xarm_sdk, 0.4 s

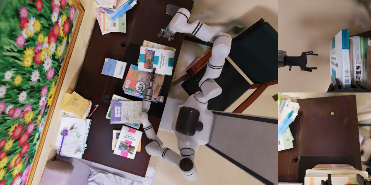R 294 -488 388, 9 -15 -99, -100 -1 -9, 64. L 303 -280 300, 3 -100 0, 0 0 -100, 21. Camera 348 -42 1369, 1 -6 -100, -97 -26 0
right.set_servo_cartesian([293.7, -487.6, 387.9, -174.9, -8.5, -90.1])
right.set_gripper_position(844)
left.set_servo_cartesian([303.0, -280.1, 299.7, -90.0, 0.3, -178.1])
left.set_gripper_position(279)

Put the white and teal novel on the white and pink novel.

right.set_servo_cartesian([293.6, -487.6, 387.8, -175.0, -8.5, -90.1])
left.set_servo_cartesian([303.7, -269.9, 318.1, -89.2, 0.1, -177.4])
left.set_gripper_position(0)
